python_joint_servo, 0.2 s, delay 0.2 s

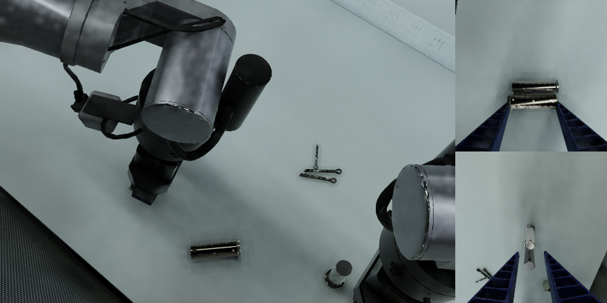R joints -49 -57 46 -91 -70 81 35, 379 -259 82, 0 0 -100, -100 -5 0, 38. L joints -73 16 -77 -61 71 86 -80, 340 53 21, -14 24 -96, 95 30 -7, 66. Camera 177 -207 717, 33 27 -91, 63 -78 0
right.servo_j([-0.851, -1.002, 0.806, -1.585, -1.217, 1.416, 0.615])
right.gripper.move(0.038)
left.servo_j([-1.272, 0.288, -1.339, -1.064, 1.236, 1.495, -1.397])
left.gripper.move(0.066)

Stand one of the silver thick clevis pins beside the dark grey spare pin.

right.servo_j([-0.856, -1.052, 0.745, -1.641, -1.321, 1.429, 0.532])
right.gripper.move(0.039)
left.servo_j([-1.322, 0.376, -1.305, -1.264, 1.256, 1.571, -1.461])
left.gripper.move(0.055)
